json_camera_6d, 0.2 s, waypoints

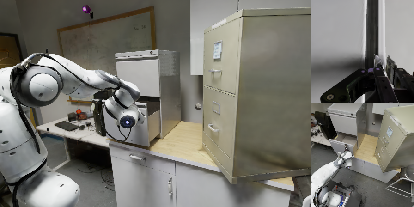R -145 4 1083, -5 -23 97, -6 -97 -23, 14. Camera 590, -5 -97 -23
{"arm": {"position": [-0.145, 0.004, 1.083], "rotation": [-0.997, 0.073, -0.039, -0.062, -0.971, -0.232], "gripper": 0.014}}

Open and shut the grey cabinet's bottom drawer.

{"arm": {"position": [-0.105, -0.017, 1.157], "rotation": [-0.997, 0.072, -0.038, -0.062, -0.971, -0.231], "gripper": 0.000}}
